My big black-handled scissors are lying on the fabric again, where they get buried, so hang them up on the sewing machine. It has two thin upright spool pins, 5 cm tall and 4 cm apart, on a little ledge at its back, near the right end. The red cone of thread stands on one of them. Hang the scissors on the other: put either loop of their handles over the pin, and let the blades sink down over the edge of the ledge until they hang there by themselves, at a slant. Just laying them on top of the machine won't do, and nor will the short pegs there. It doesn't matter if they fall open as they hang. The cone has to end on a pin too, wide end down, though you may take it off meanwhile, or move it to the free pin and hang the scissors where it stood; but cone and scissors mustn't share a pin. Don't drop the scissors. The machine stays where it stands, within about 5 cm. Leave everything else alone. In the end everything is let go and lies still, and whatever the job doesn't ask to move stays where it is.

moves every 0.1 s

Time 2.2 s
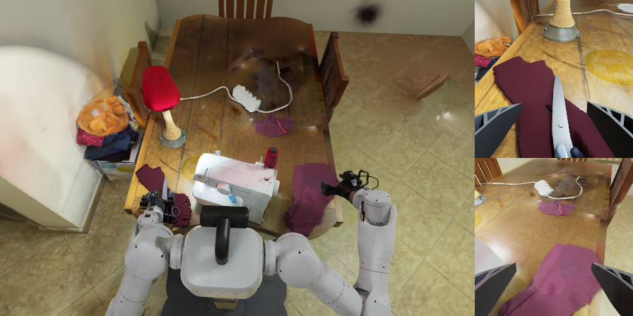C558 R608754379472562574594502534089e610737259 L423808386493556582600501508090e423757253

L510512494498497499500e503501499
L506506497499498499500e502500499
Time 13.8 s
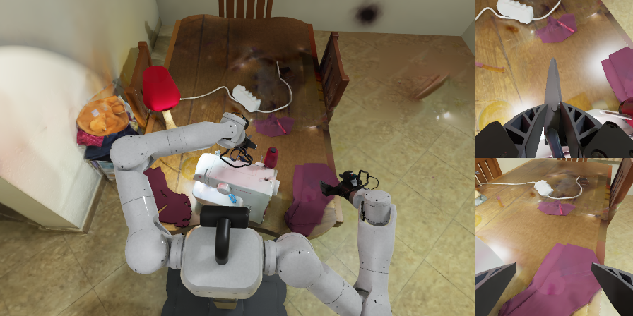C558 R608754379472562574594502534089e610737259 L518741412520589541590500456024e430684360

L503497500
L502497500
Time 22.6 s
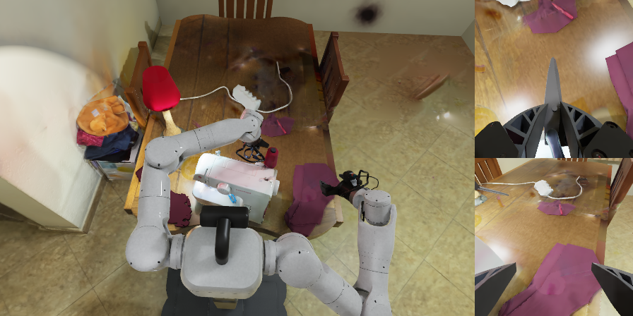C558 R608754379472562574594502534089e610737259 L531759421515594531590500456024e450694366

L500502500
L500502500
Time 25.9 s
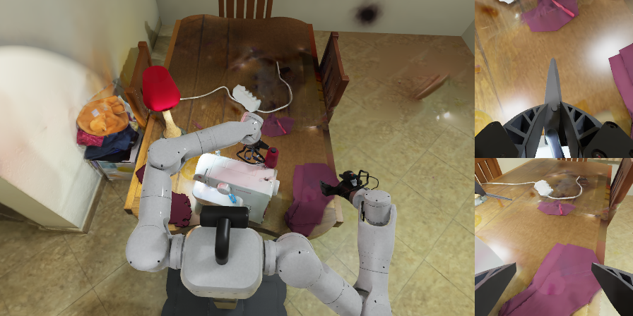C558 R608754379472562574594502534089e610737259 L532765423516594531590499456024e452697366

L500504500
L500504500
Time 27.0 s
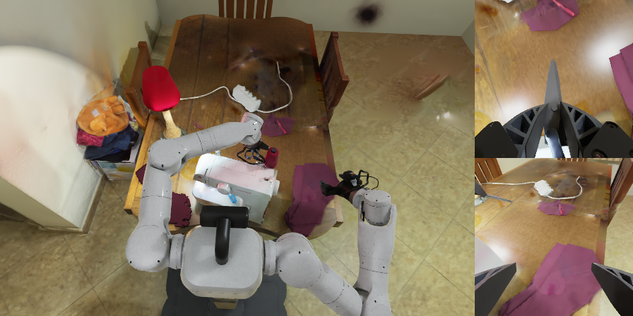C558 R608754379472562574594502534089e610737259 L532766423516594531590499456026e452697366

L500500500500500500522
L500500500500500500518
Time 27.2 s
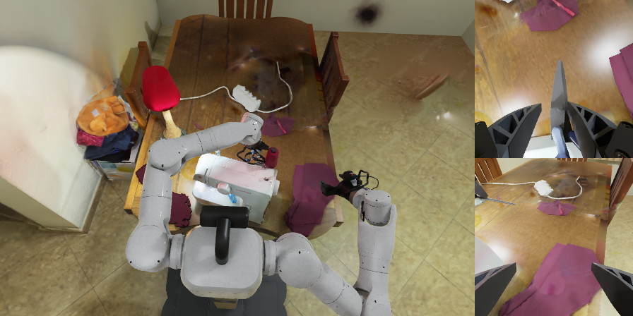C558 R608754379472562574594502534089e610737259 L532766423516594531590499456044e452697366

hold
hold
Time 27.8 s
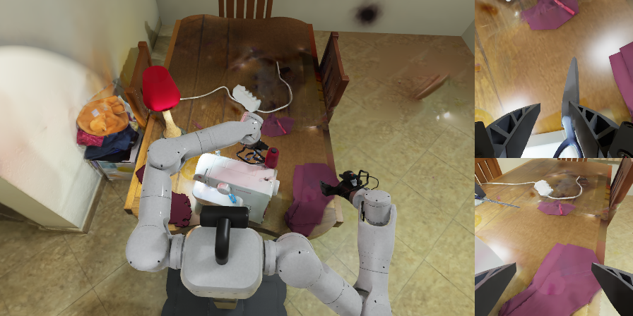C558 R608754379472562574594502534089e610737259 L531763422515594530590499456045e450696366

L484463497503500499500
L479462496505500498500
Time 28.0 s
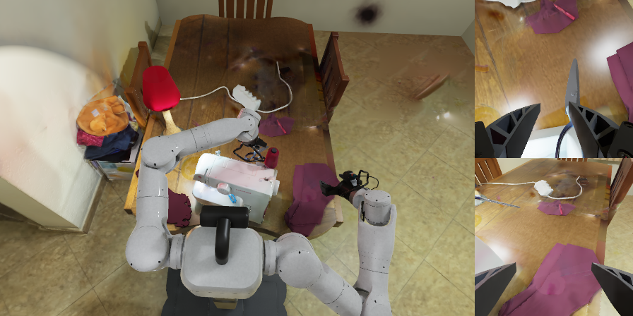C558 R608754379472562574594502534089e610737259 L527756421516593532590500456045e446692365

L469462494508500496540
L462461491511500495540
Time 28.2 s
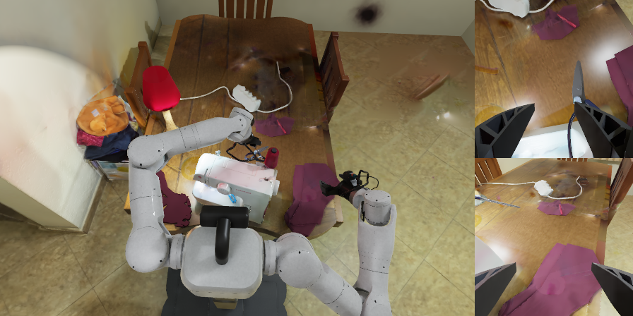C558 R608754379472562574594502534089e610737259 L521748419519591538590500455069e436689363

L458461490511500495530
L459461489511500495512e447497478
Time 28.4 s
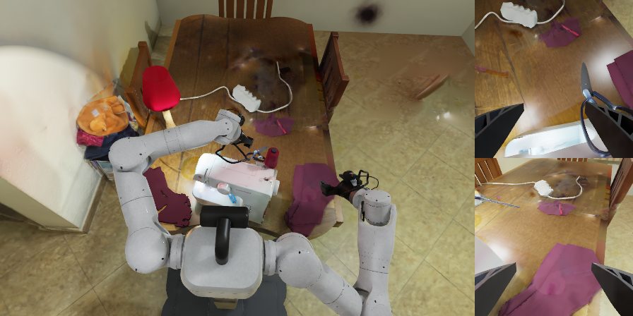C558 R608754379472562574594502534089e610737259 L512741417522587544589500455087e425687360

L476476495506499497500e469501486
L492493499
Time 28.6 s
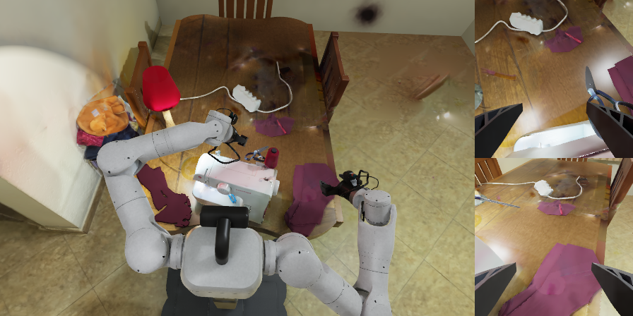C558 R608754379472562574594502534089e610737259 L508737417523585547590500456089e420687357

hold
hold
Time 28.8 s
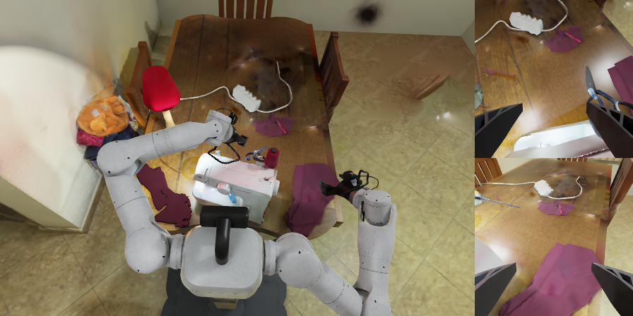C558 R608754379472562574594502534089e610737259 L508737417523585547590500456089e420687357

hold
hold
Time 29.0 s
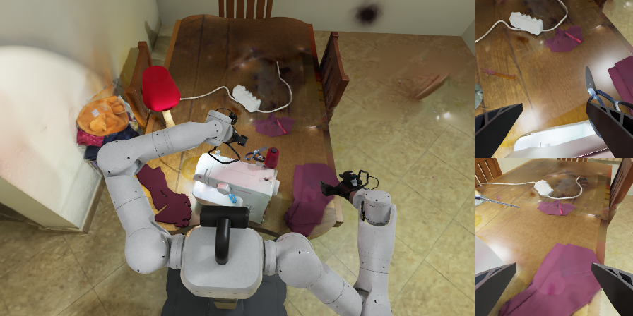C558 R608754379472562574594502534089e610737259 L508737417523585547590500456089e420687357

hold
hold
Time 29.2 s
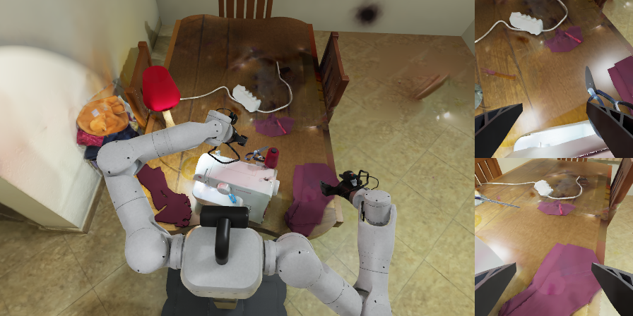C558 R608754379472562574594502534089e610737259 L508737417523585547590500456089e420687357

hold
hold
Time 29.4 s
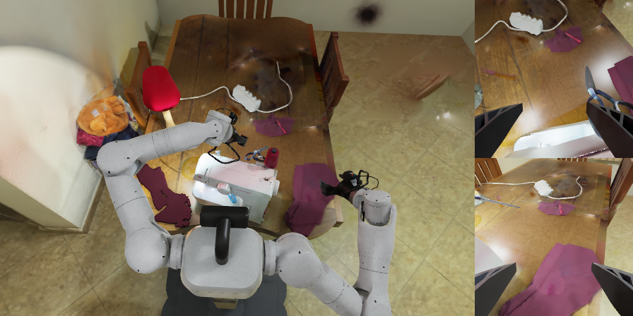C558 R608754379472562574594502534089e610737259 L508737417523585547590500456089e419687357

hold
hold
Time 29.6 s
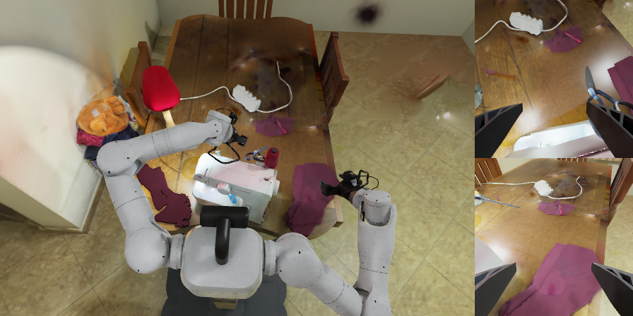C558 R608754379472562574594502534089e610737259 L508737417523585547590500456089e419687357

hold
hold
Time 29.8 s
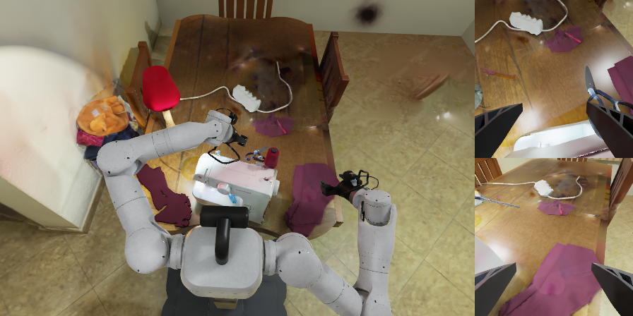C558 R608754379472562574594502534089e610737259 L508737417523585547590500456089e419687357

done
